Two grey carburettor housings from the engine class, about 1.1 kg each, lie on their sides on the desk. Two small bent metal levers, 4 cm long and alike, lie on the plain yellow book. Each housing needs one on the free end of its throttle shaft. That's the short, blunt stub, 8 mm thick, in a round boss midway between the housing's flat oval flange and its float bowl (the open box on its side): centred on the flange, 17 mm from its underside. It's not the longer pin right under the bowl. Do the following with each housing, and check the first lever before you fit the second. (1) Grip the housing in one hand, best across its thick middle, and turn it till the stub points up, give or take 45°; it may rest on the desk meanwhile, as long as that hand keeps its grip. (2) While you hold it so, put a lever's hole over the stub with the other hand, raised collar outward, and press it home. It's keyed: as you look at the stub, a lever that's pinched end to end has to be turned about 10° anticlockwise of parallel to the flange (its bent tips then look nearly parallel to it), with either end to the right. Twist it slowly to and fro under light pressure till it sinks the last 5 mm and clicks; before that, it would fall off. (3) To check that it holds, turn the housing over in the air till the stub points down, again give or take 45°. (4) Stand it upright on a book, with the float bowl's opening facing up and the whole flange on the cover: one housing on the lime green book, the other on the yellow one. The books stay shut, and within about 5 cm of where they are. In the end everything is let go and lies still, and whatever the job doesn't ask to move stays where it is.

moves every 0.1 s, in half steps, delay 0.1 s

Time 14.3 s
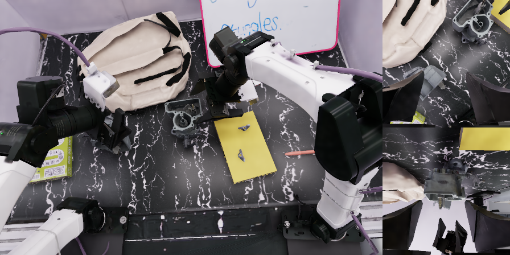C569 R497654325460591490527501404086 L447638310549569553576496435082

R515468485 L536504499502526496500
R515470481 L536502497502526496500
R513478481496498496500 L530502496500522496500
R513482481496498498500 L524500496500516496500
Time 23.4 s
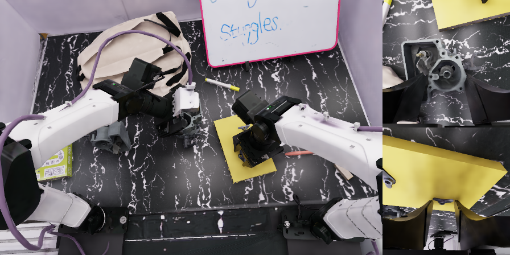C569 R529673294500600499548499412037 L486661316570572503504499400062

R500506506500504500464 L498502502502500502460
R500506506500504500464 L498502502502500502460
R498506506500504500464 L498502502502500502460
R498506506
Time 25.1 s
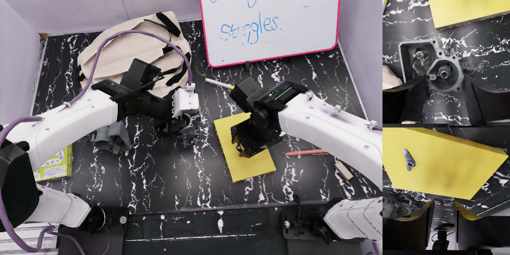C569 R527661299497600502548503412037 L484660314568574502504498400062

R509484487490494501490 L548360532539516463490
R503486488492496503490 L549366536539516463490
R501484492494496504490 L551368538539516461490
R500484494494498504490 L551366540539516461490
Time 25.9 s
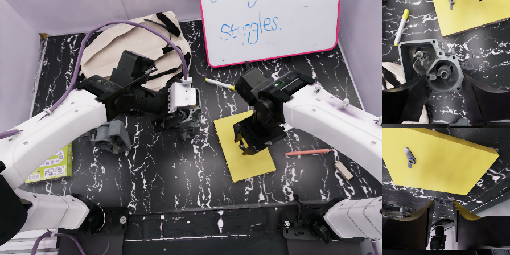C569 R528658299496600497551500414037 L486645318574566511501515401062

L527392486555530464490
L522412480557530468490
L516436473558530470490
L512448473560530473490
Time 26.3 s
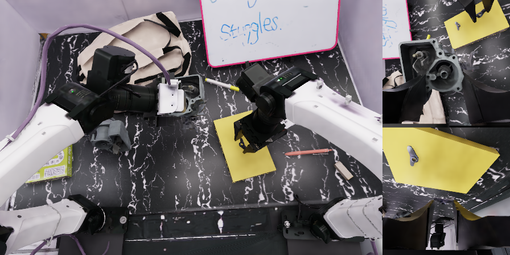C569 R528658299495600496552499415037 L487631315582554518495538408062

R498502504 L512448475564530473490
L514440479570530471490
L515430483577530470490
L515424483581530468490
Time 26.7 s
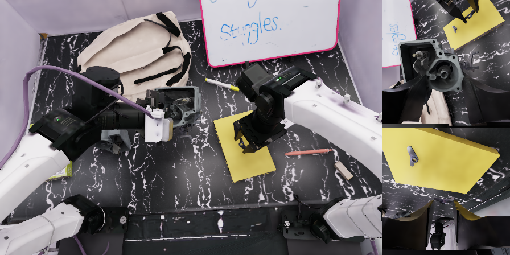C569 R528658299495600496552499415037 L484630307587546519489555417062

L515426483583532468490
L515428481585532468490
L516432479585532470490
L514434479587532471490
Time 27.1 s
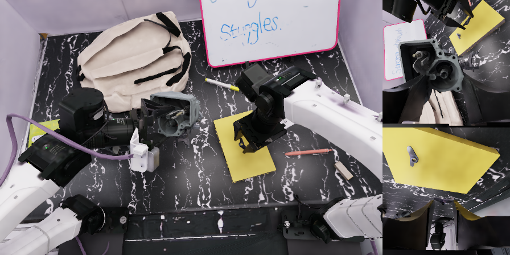C569 R528658299495600496552499415037 L483627300592534518485574434062

L513432481589530471490
L513432481590530471490
L517434485590530471490
L519434485592530471490
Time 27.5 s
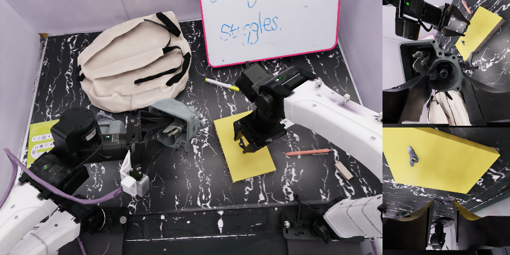C569 R528658299495600496552499415037 L483626294596524513484588456062

L531442490592532473490
L539450493592534475490
L554460496590538475490
L568474501588540477490
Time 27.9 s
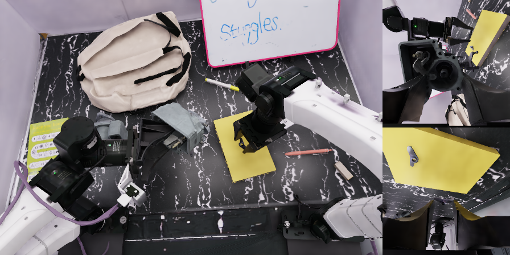C569 R528658299495600496552499415037 L486626292599516504485597482062

L576494500582540478490
L574508502576540480490
L550492502566528477490
L530484502554518476490
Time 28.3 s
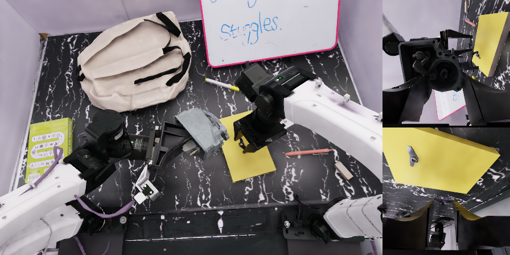C569 R528658299495600496552499415037 L497635292598516488483599500062

L516472503548510476490
L512476501542510477490
L506496498531508482490
L500534496513504493490
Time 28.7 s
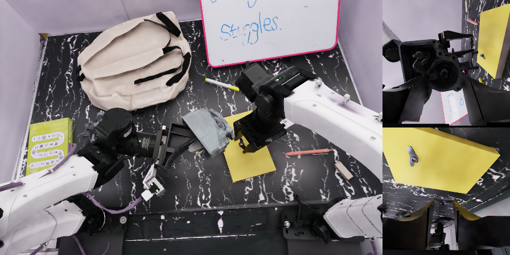C569 R528658299495600496552499415037 L499634294598514487488599510062

L494560496500498502490
L494552496500498502490
R495484516498492506490 L492558497494496506490
R488470531493486512490 L490564503491492509490
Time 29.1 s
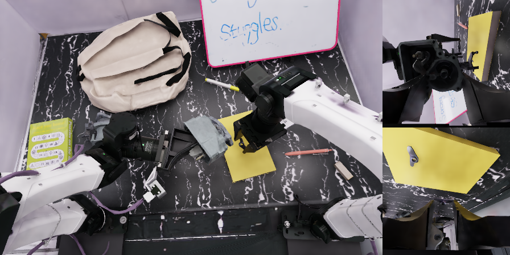C569 R527658299495600496552499415037 L498644292597518486482598502062

R488470531493486512490 L492554503493492508490
R484468525489480515490 L486570499487490513490
R481470509483474515490 L483576493483490515490
R482472503483476513490 L485564493487492511490
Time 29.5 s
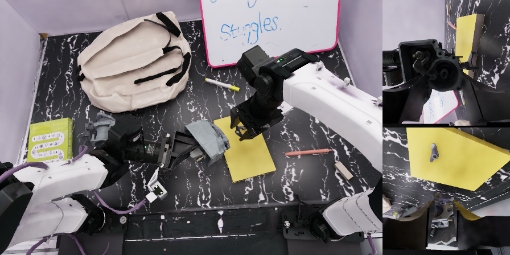C569 R524652307489599495558503419037 L497652293596524488475597493062

R476472500485476515490 L488550495491494507490
R475476490483476513490 L492530497
R471474490483478513490 L496514500
R479482490487484511490 L498506498508500495490
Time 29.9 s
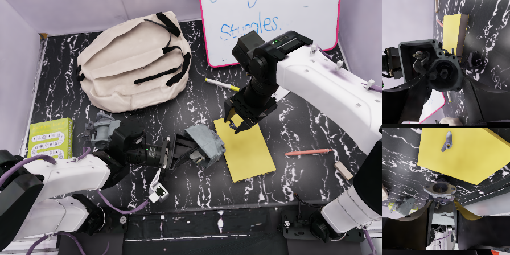C569 R519648311483598491566504425037 L495658292595529489469594485062

R481486483487486509490 L498506496508502495490
R482488477487486507490 L498506496508502495490
R479486482489486507490 L498506500508500495490
R479490484489488507490 L498508498508500497490
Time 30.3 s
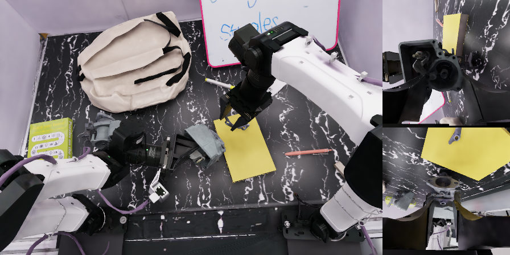C569 R517646311481597487569504428037 L495658292595529489469594485062

R479490480489488507490 L498508498508500497490
R477490480490488505490 L498510500508500497490
R475490480490488505490 L498510502508498497490
R479492480492490505490 L498510500508500497490
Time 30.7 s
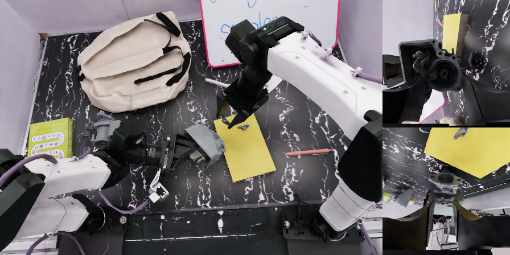C569 R514645312479597485572505430037 L495658293595529490470594486062

R488496479492492503490 L496508498506500496490
R494498479492494503490 L496508498506500498490
R495498482492494503490 L496508496506500498490
R493498481494496504490 L496510494506500498490
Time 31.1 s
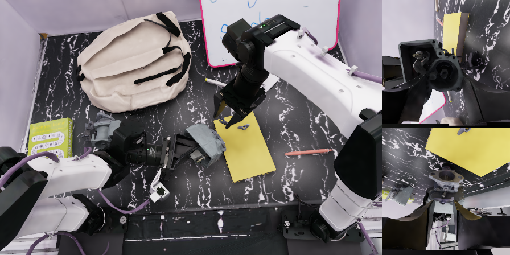C569 R514644311479596484573505431037 L496658293595529490470594486062

R493498483494496502490 L496508496
R495500486494496502490 L496506498
R497500488 L498506500
R498500494 L498506500
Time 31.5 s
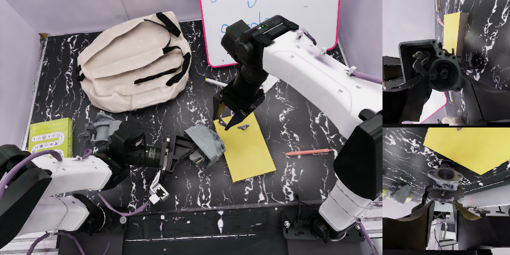C569 R513644309478596481574504433037 L495659292596528491471595489062

L498506500
L498504500
L498504502
L498504500
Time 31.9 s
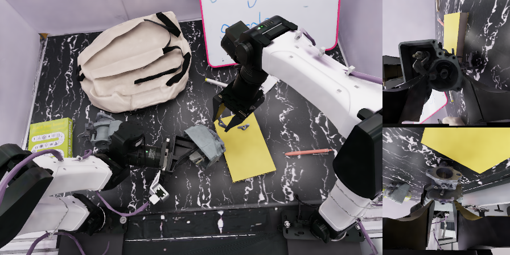C569 R513644309478596480574503433037 L495659292596528491472595489062

R493510491500498502490 L498504502
R485518483500496504490 L498504500
R485518483500496504490 L498504500
R487526483 L500504500
R488526493 L498504500
R490528497 L498504500
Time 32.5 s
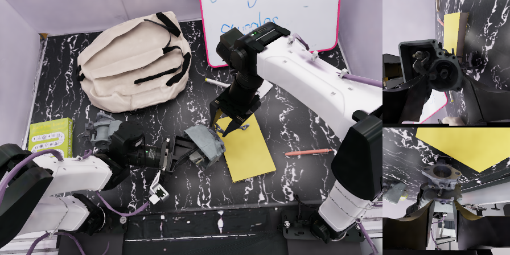C569 R511647305478595478576502435037 L495659292596528491472595489062

R492520499 L498504502
R492518499 L500504500
R494520500 L500504500
R494524498 L500504500
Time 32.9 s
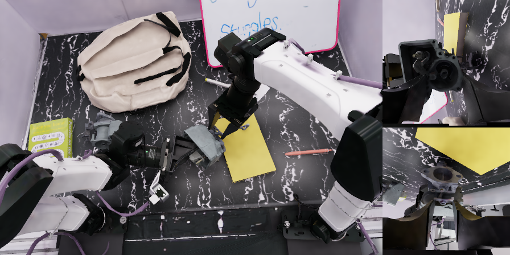C569 R510649305478595478577503436037 L495659292596528491472595490062

R492524495 L498504502
R492518499 L498504502
R494512500 L498504502
R496508502 L500504500
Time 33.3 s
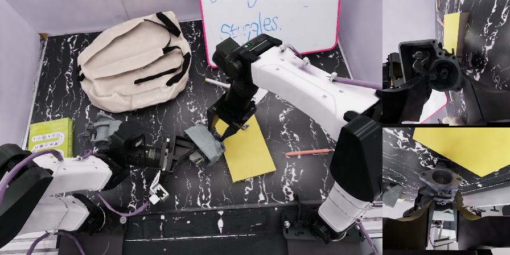C569 R509651304478595478577503436037 L495659292596528491472595490062

R498508502 L500504500
R500508500 L498504500
R500508500 L498504502
R500506500 L498504502
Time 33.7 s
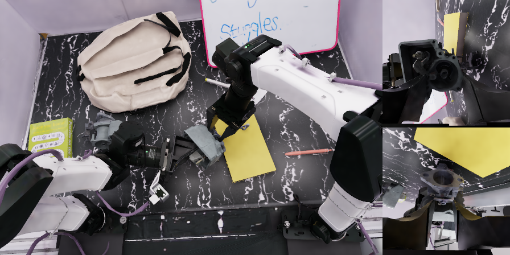C569 R509652304478595478576503436037 L495659292596528491472595490062

hold
R498496504
R500494502
R500494500
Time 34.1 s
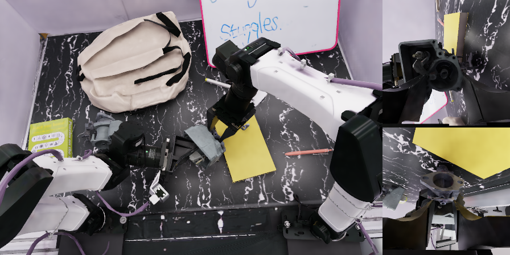C569 R509653304477595479575503434037 L495659292596528491472595490062

R500494498
R502494498
R502494498
R500496500
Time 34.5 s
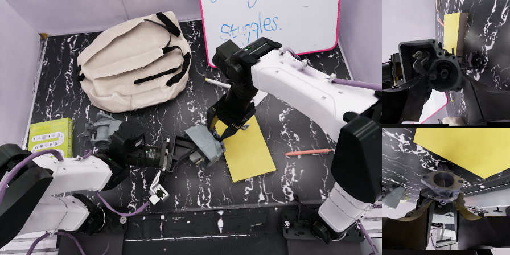C569 R509652304477595479575504434037 L495659292596528491472595490062

R500500500
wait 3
R500502500
R498504500500498500490
R498506502
R496506502
R496508500
R496510500
R496510500
R496512500
R498514500
R498518500502490500490
R498522498502482500490
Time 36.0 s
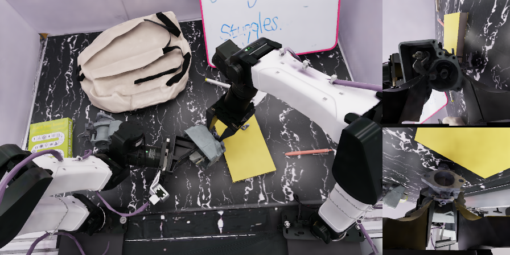C569 R509652304477595480576505435037 L495659292596528491471595490062

R500528496500486496490
R504534496498492494490
R508544495493504487490
R513550493491512483490
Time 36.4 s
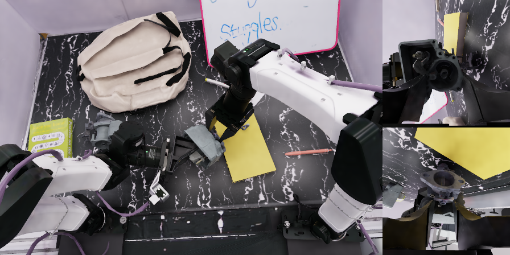C569 R508653303477595479578505438037 L495659292596528491471595490062

R513548493491512483490
R515554491491512481490
R519560489492508479490
R521566490492506477490
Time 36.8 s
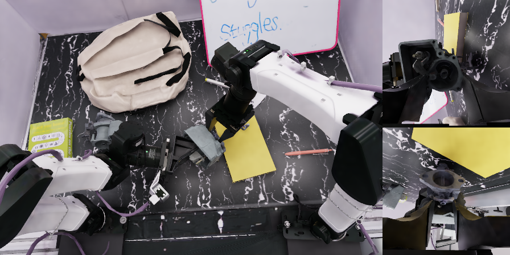C569 R508653303476595479575504433037 L495659292596528491471595490062

R523570488492504475490
R523570488492502475490
R525576486492494477490
R527582486494484477490
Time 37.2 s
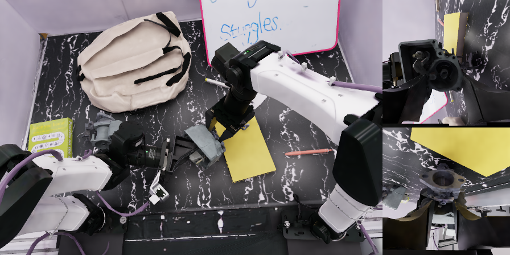C569 R508653303476595479573503432037 L495659292596528491471595489062

R527582486494484477490
R527582486494486475490
R525582486492488475490
R527582486492488475490
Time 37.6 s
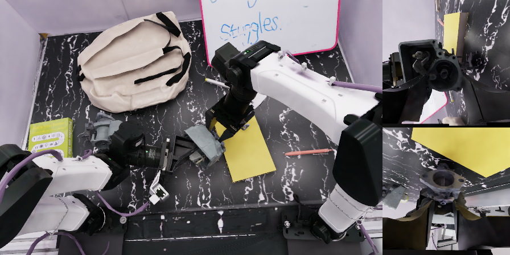C569 R508653303476595479574504433037 L495659292596528491471595489062

R527582486492488475490
R527582486492488475490
R525582486492488475490
R525582486492488475490
R525582486492488475490
R525562492494490479490
R522542498495490484490
R520524504497492488490
R517504509499494492490
R513490513500496496490
R509478517502498500490
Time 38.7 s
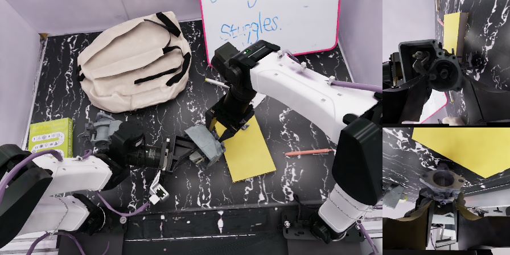C569 R508653303477595479576504435037 L495659292596528491471595489062

R503486512
R501498508
R500506504
R500506504
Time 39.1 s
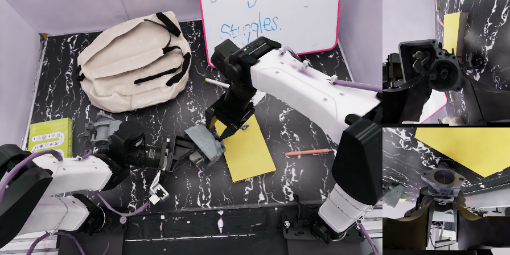C569 R508651304477595480576505435037 L495659292596528491471595490062

R500506504
R502506504
R502506504
R502506502
R502506502
R502504502
R502504502
R502504502
R500504502
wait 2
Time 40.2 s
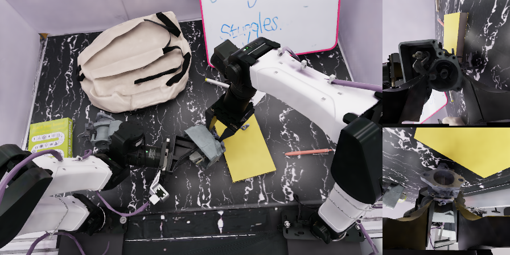C569 R508652304478595479577504436037 L495659292596528491471595490062

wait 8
R500500504
hold
R502502504502502500490
R500504504
R500506502
R500506502
R500508502
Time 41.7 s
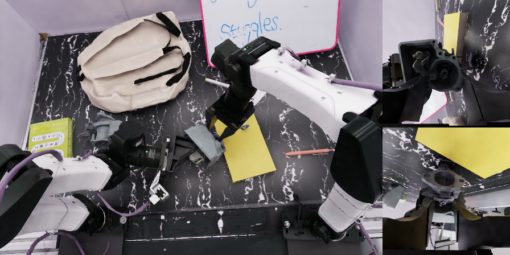C569 R508652305477595480576505436037 L495659292596528491471595490062

R500510500
R500510498
R500512498
R500516498500496500490
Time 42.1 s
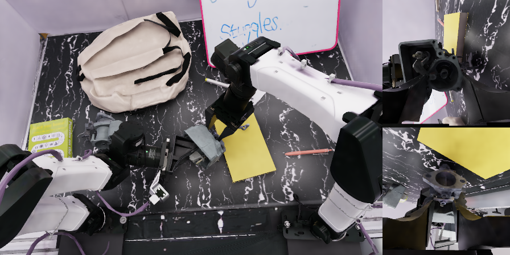C569 R508652305477595480576505436037 L495659292596528491471595490062

R500522498500490498490
R498520494500488498490
R499516492500488498490
R501512490502492498490
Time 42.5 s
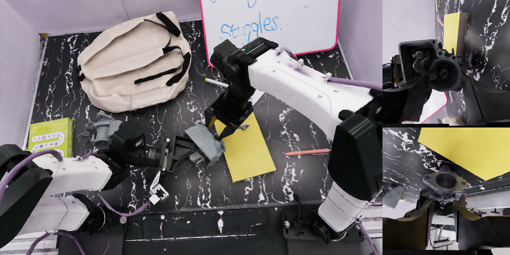C569 R508653305476595480578506437037 L495659292596528491471595490062

R505512486500496496490
R509514485498504496490
R513514485496508494490
R513516487494512494490
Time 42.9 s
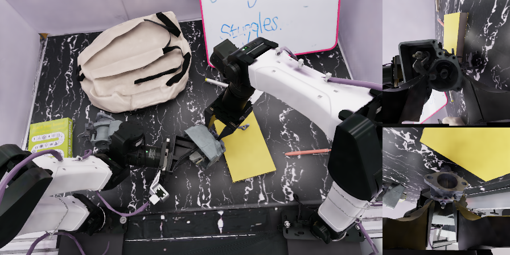C569 R507653305476595480578507437037 L495659292596528491471595490062

R515518491495516492490
R513518493495516492490
R508516495497514490490
R505516492499508492490
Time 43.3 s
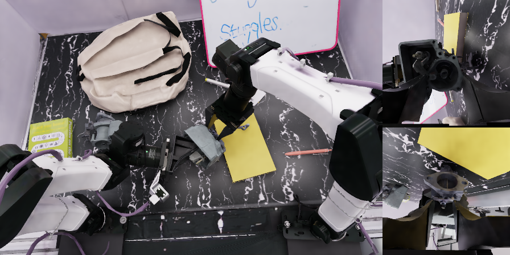C569 R508653306475595479573505432037 L495659292596528491471595490062

R501516490501502492490
R503516488502494494490
R507516486502488496490
R509514491504482496490
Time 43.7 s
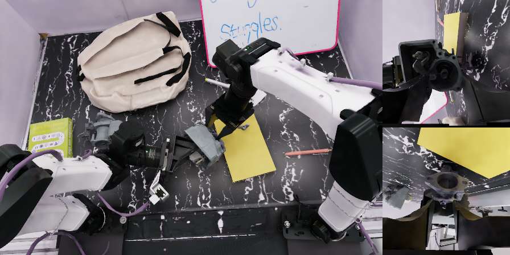C569 R508653306475595479573504431037 L495659292596528491471595490062

R507512490506476498490
R509518489504482494490
R509526489501490490490
R513536487497502486490
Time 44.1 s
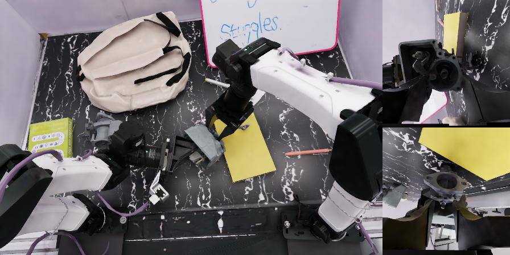C569 R508653306475595479577507436037 L495659292596528491471595490062

R517544483494510479490
R517544481494510479490
R520552479492510477490
R524556478492506475490
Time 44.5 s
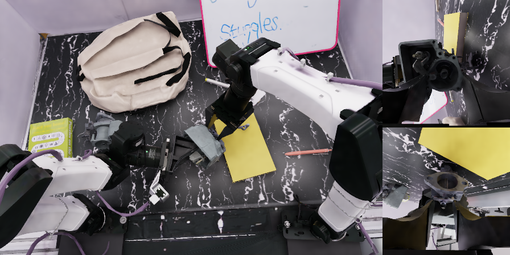C569 R508653306475595479574505433037 L495659292596528491471595490062

R526562474492504475490
R528566472492504473490
R528568472492502473490
R530572472494492473490
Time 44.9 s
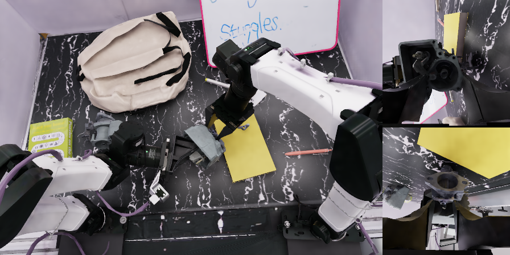C569 R508653306475595479572504431037 L495659292596528491471595490062

R530578470494482473490
R530578472494482473490
R530578472494484473490
R530578472494486473490
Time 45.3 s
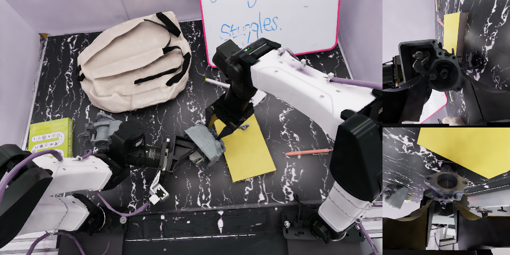C569 R508653306475594479573505432037 L495659292596528491471595490062

R530578472494488473490
R530578472494490473490
R530578472494490473490
R530578472494490471490
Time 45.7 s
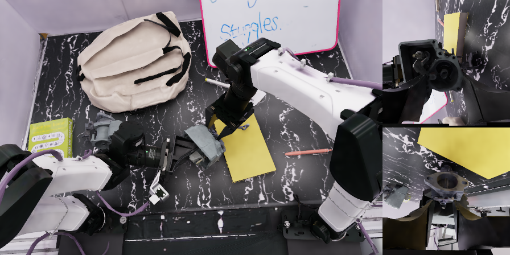C569 R508653306475594479574505433037 L495659292596528491471595490062

R530578472494490471490
R530578472494490471490
R528558478496490478490
R527538484497492482490
R525520490499492486490
R522502496501494490490
R518488499503494492490
R510474501504496496490
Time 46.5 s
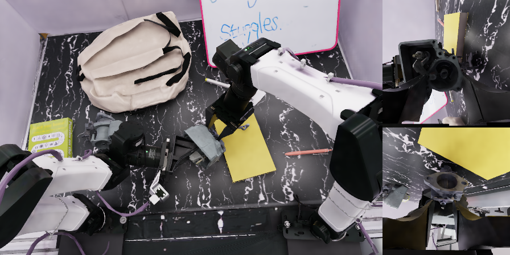C569 R508653306475595480575506434037 L495659292596528491471595490062

R506482498
R504496494
R507506488
R507508488
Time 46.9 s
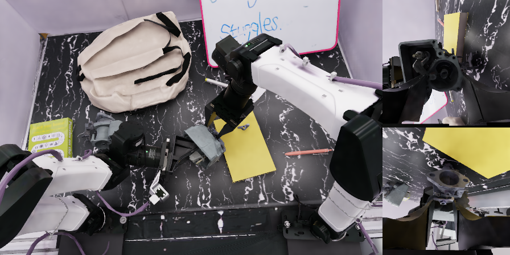C569 R507651307475595481575507435037 L495659292596528491471595490062

R507508488
R507508488
R509506489
R509506487
R509506487
R507504490
R504498496
R500494500
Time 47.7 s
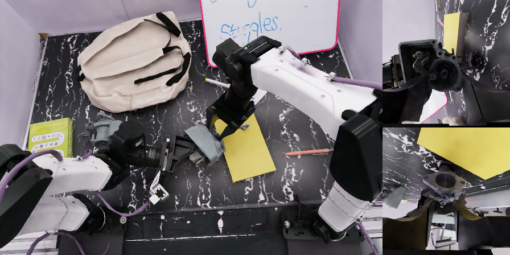C569 R509653306477595480575504435037 L495659292596528491471595490062

R498494500
R498494500
R498496498
hold
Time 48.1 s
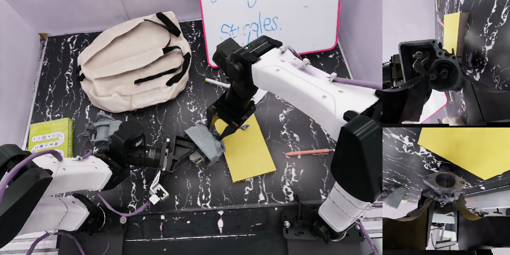C569 R509652306477595481576505435037 L495659292596528491471595490062

hold
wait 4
R498502496
R498504496
R498506494
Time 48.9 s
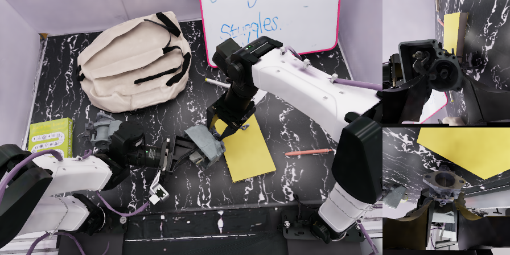C569 R509652305477595480576505435037 L495659292596528491471595490062

R496504498
R496502500
R494502504
R494502504
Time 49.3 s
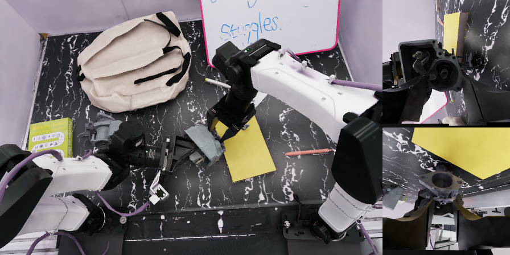C569 R509653304478595479576504435037 L495659292596528491471595490062

R494504504
R492506503
R492510505502496502490
R489514507502490502490
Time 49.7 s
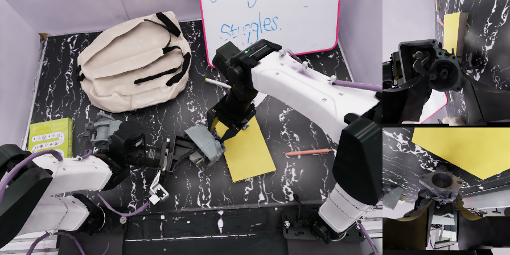C569 R509653304478595480576504435037 L495659292596528491471595490062

R488514503502488502490
R486512501502488502490
R490512499502492502490
R492512497500496500490
R496514498498502500490
